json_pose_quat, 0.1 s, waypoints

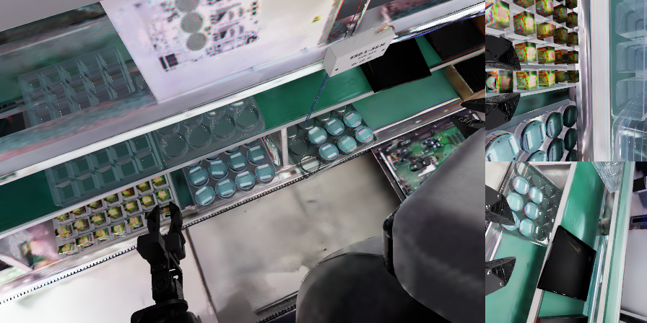R 256 -426 257, 76 30 -58, 38 -93 1, 44. L 353 331 65, 86 -10 -50, -11 -99 0, 30. Camera 163 171 852, 28 -11 -95, -38 -93 0
{"right": {"position": [0.256, -0.426, 0.257], "rotation": [0.083, -0.871, -0.174, -0.451], "gripper": 0.044}, "left": {"position": [0.353, 0.331, 0.065], "rotation": [0.029, 0.864, -0.046, 0.501], "gripper": 0.030}}

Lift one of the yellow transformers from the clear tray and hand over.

{"right": {"position": [0.257, -0.427, 0.257], "rotation": [0.085, -0.871, -0.174, -0.451], "gripper": 0.043}, "left": {"position": [0.353, 0.331, 0.062], "rotation": [0.029, 0.864, -0.048, 0.501], "gripper": 0.018}}
